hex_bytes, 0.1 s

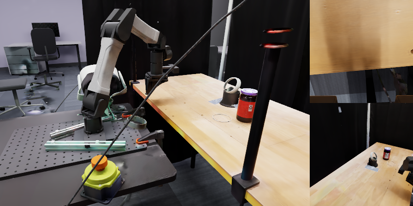R -37 328 981, -1 100 1, 28 1 -96, 17. Camera 398, 0 37 93, 100 0 0

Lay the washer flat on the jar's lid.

8D690A7747F48B7808FA6
